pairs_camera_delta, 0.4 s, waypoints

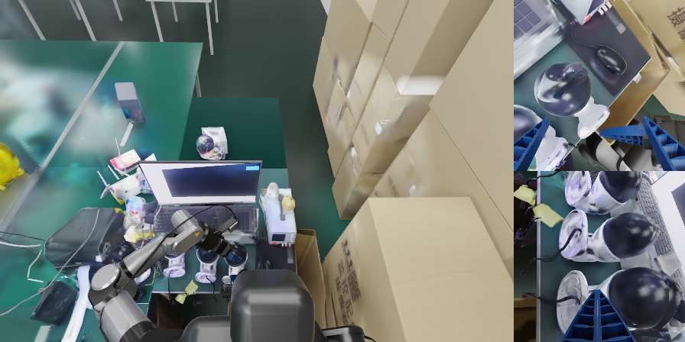R -101 441 1137, -59 -6 80, 13 -99 2, 0. L -103 329 1106, 47 49 74, 69 32 -65, 101. Camera 1294, 3 -63 -77

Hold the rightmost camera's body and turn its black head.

R: position x=+0 y=+0 z=+0 | L: position x=-2 y=-2 z=+8 rotation rx=+1.8 ry=-9.2 rz=+5.3
